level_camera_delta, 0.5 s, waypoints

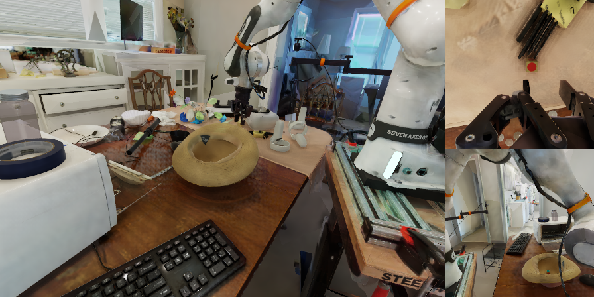R 105 326 1048, -1 100 0, 58 1 -82, 44. Camera 414, 3 42 91, 100 -7 0

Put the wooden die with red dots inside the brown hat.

R496533516501498499499
